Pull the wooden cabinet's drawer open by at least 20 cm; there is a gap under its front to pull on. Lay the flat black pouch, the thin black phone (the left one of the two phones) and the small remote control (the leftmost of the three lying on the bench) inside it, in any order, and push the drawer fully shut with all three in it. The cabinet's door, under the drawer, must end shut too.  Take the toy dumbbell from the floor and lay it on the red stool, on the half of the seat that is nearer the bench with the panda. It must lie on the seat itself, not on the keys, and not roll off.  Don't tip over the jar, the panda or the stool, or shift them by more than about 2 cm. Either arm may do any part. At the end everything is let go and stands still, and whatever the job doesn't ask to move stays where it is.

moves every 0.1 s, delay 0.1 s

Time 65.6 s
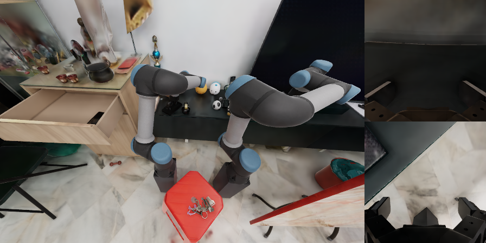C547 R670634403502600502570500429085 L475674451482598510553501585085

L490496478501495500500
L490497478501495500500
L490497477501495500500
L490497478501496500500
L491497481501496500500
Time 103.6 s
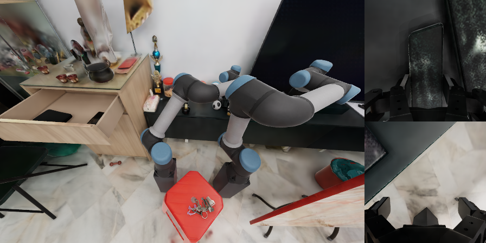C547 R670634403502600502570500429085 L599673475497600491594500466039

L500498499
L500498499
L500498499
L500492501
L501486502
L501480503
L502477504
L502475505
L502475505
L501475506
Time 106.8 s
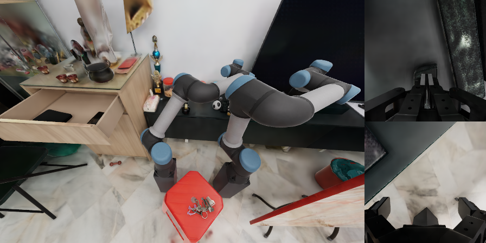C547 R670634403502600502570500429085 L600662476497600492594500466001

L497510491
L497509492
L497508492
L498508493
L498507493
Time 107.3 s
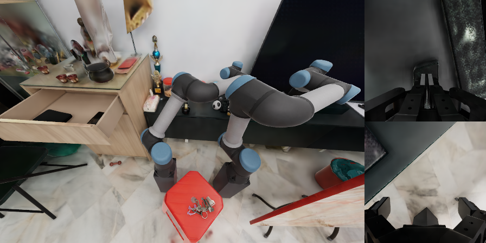C547 R670634403502600502570500429085 L599665473497600492594500466001

L498507494
L498506495
L498505495
L499504496
L499504497
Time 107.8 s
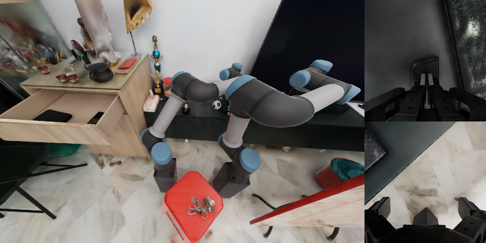C547 R670634403502600502570500429085 L598667472497600492594500466001

L500504498
L500505499
L500504499
L500505499
L500505500
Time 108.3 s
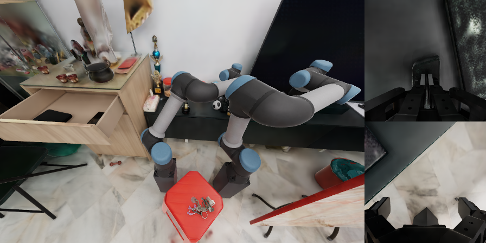C547 R670634403502600502570500429085 L598668471497600492594500466001

L500505500
L500504500
L500505500
L500505500
L500506500
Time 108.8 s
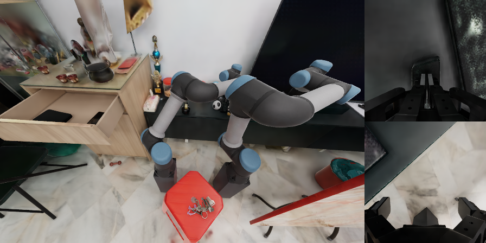C547 R670634403502600502570500429085 L598669471497600492594500466001

L500506500
L500505500
L500505500
L500504500
L500504500
L500504500
L500504500
L500503500
L499503500
L499502500
L499502500
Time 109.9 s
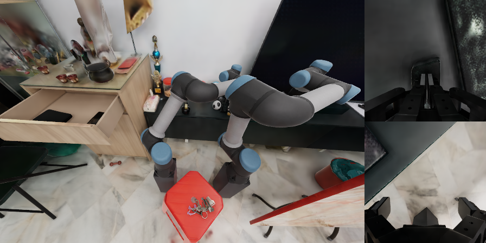C547 R670634403502600502570500429085 L598669471498600492594500466001

L499502500
L499502499
L499502499
L499502500
L499502500
L499502500
L501502505501500500499
L503502511502500500499
L505502517503500500499
L506503521504500499499
L505503520504500499499
L504503521504499499499
L504503522504498499499
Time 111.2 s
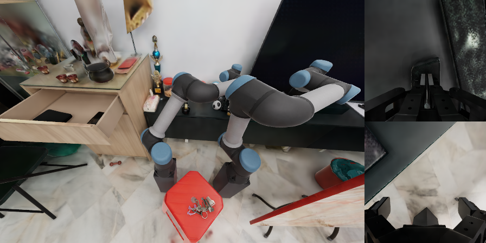C547 R670634403502600502570500429085 L600669475499600495594500466001

L503502524504497499499
L503502526505496499499
L502502522504497500499
L502502523504497500499
L502502523504496500499
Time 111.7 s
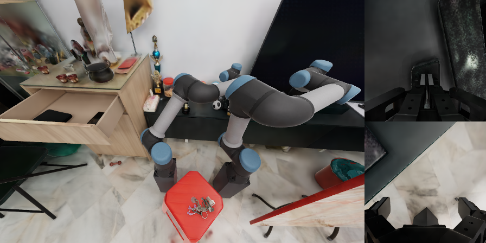C547 R670634403502600502570500429085 L602670482500600500595500469001

L502502525504496499499
L502502526505496499499
L501503523504496499499
L500503517503497500499
L499503511
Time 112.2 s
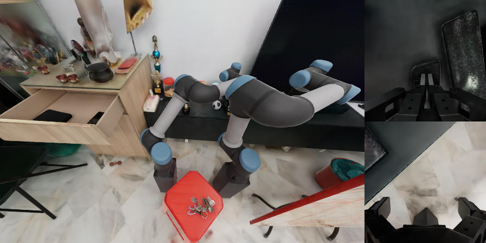C547 R670634403502600502570500429085 L603669488502600504596500472001

L498497507
L498491504
L498486503
L497487498499500500518
L496489493498500501518
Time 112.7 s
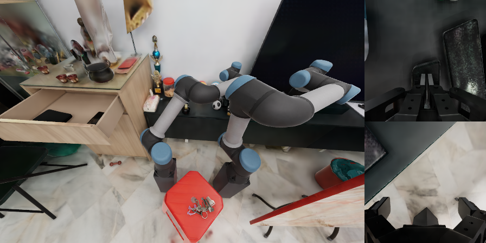C547 R670634403502600502570500429085 L603668490501600505596500473001

L495492489497500501518
L494492488497500501518
L495493487497500501526
L495493487497500500518
L496493487497500500518
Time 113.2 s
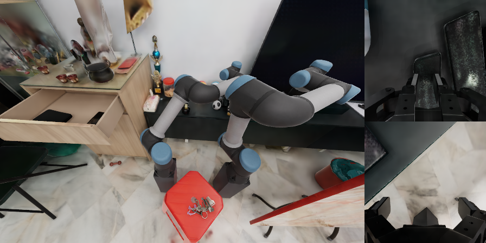C547 R670634403502600502570500429085 L602667487500600501596501473019

L496493488498500500518
L496493489498500500507
L497493490
L497493491
L498493492499500500519
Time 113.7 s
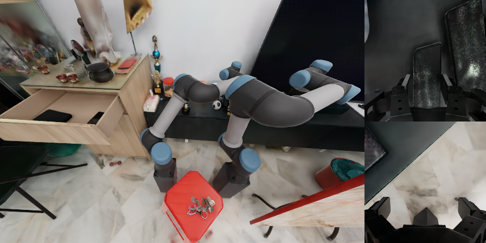C547 R670634403502600502570500429085 L601667483499600499596500473037

L498493492499500500519
L498493493499500500519
L498493493499500500519
L498493494499500500508
L498493494
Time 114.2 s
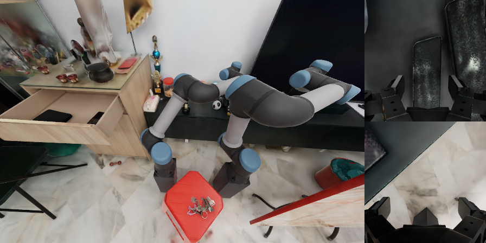C547 R670634403502600502570500429085 L601667482499600498596500473056

L498493495
L498494495499500500500
L498494495
L498494495
L498493495
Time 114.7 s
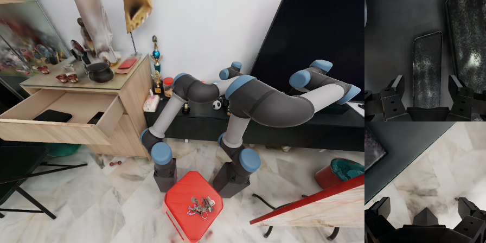C547 R670634403502600502570500429085 L600667480499600496596500473056

L498493495499500500500
L499493495
L499493495
L499494495
L499493496
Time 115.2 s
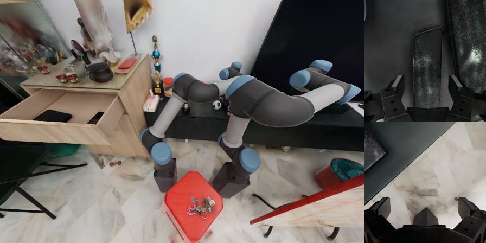C547 R670634403502600502570500429085 L600667479498600495596500473056

L499494497
L499493498
L500493499
L500493499
L500494499
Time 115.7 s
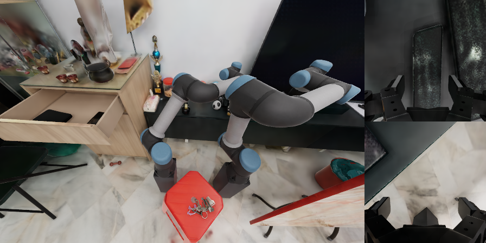C547 R670634403502600502570500429085 L600667478498600495596500473056

L500495500
L500497500
hold
hold
hold
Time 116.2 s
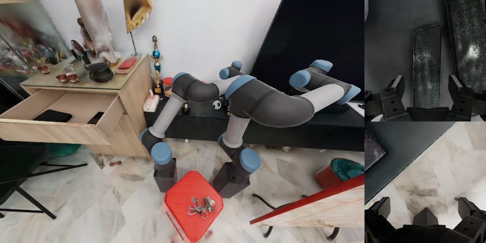C547 R670634403502600502570500429085 L600665478499600495596500473056

hold
L500506498499501500495
L499512496499503500495
L499513496499503500495
L499518497
L499520498
L500518499
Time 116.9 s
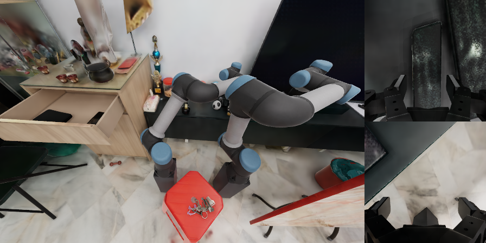C547 R670634403502600502570500429085 L599668478499600495596500471051

L500517499
L500515499
L500513499
L500512499
L500510499
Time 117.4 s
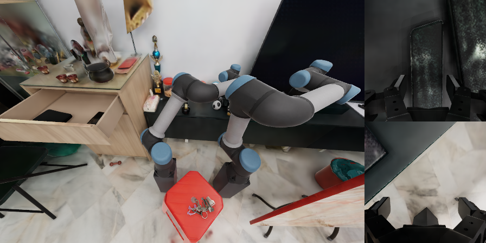C547 R670634403502600502570500429085 L599671477499600495596500470051

L500509500
L500508500500500501460
L500507500500500501460
L500507500500500501460
L500507500
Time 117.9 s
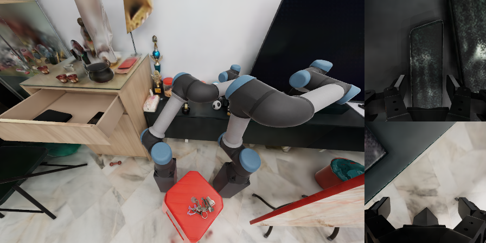C547 R670634403502600502570500429085 L599672477499600495596500470045

L499507500500500501460
L499506499500500501461
L499506499500500501461
L499506499
L499506499
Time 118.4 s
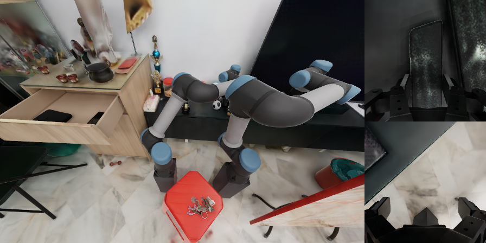C547 R670634403502600502570500429085 L600672478499600496596500470039

L499506499
L499506499
L499500500
L500494500
L500488501
L501483502
L502479502
L502477503
L502476503
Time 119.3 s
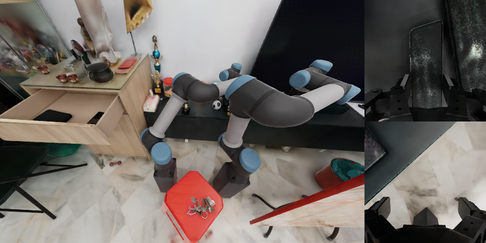C547 R670634403502600502570500429085 L600668478498600495596500470039

L502480503
L502479503
L501479503
L501478503
L501477503
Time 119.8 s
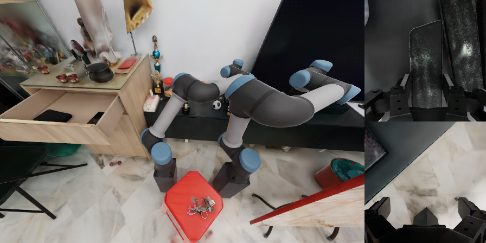C547 R670634403502600502570500429085 L601661478498600495596500470039

L501476504
L501475504
L501475504
L501479503
L500485503
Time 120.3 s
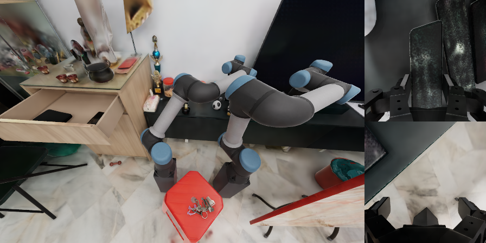C547 R670634403502600502570500429085 L602654479498600495596500470039

L499490502
L499495502
L499497502
L499499502
L499500502
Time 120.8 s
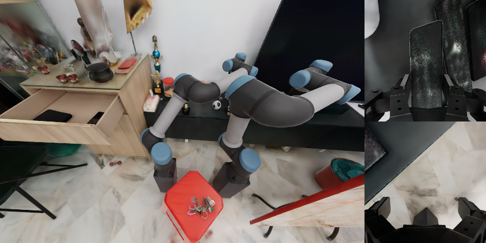C547 R670634403502600502570500429085 L602651479498600495596500470039

L498500502
hold
hold
hold
hold
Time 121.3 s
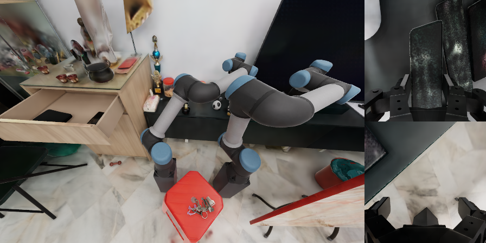C547 R670634403502600502570500429085 L601651480498600495596501470039

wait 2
L496493498
L484475495499496500490
L464446489499491500490
L438413479500485500490
L410381467500479500490
L422399470500482500490
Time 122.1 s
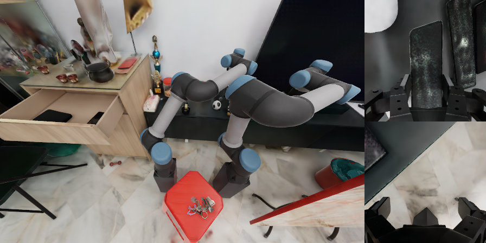C547 R670634403502600502570500429085 L594641478498600495597501476039

L402383457500479500490
L425413465500484500490
L402396449500480500490
L423421458500484500490
L397403439500479500490
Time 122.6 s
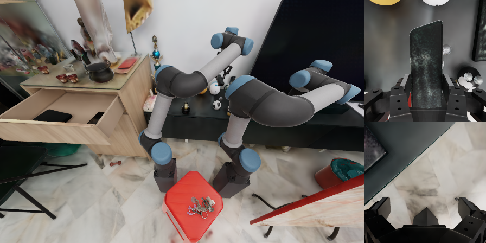C547 R670634403502600502570500429085 L565607466499600494600501498039

L419426450500483500490
L393412429500478500490
L416433442500483500490
L392424421499479500490
L416443437500483500490
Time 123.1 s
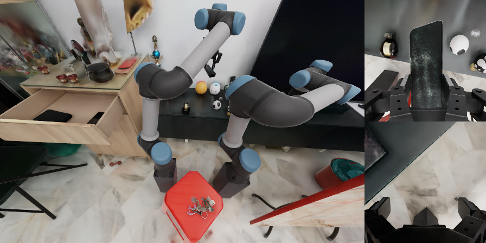C547 R670634403502600502570500429085 L541586451499600494599502515039

L396437416499479500490
L421453434500484500490
L405451417500481500490
L428464435500486500490
L417464422500483500490
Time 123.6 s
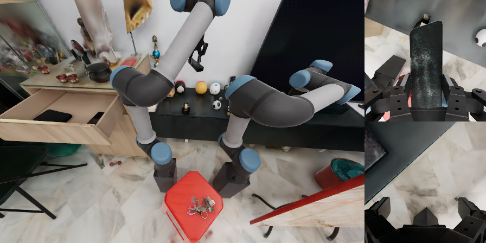C547 R670634403502600502570500429085 L513569430500600494594502534039

L415467416500482500490
L417472416499483500490
L431479429499486500490
L453487450500490500490
L472493469500494500490
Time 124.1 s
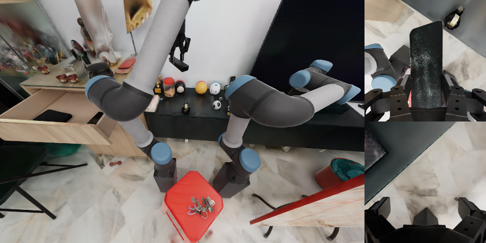C547 R670634403502600502570500429085 L488559406501600493587503550039

L485496483500496500490
L492498491
L496499495
L497499497
L499499498
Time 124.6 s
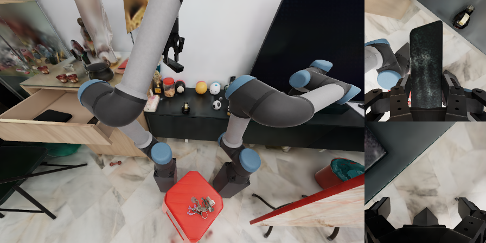C547 R670634403502600502570500429085 L485558402501600493585503553039

L499500498
hold
hold
hold
hold
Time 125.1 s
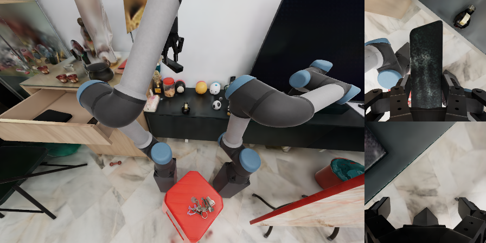C547 R670634403502600502570500429085 L484558401501600493585503553039

hold
L498500502
L490502506501496501490
L478504511502490502490
L461507516503483503490
L443510520504475505490
L424513520504468506490
L406515517505462508490
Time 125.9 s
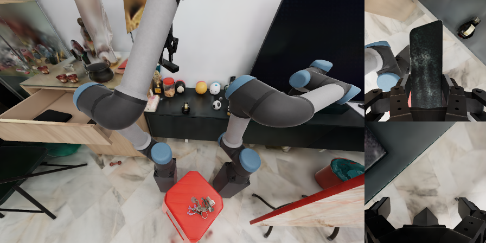C547 R670634403502600502570500429085 L474560406499600495576504565039

L391517510505457510490
L377518500505452511490
L368519486504449512490
L396515485503460509490
L393515472502459510490
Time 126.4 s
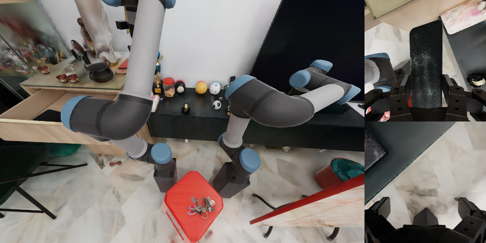C547 R670634403502600502570500429085 L440565407490599498537506593039

L391516458502457511490
L384517442501453512490
L408514449501462510490
L409514437500461510490
L414513427500460510490
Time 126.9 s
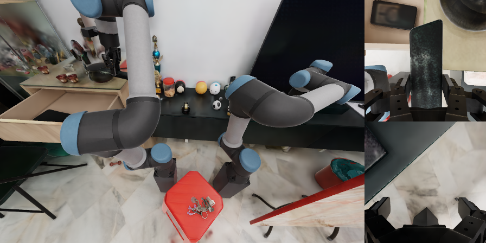C547 R670634403502600502570500429085 L409570394482598493495506600039

L415514416499459510490
L420514408498458511490
L430513407498461510490
L443511413498465509490
L457509426498471507490
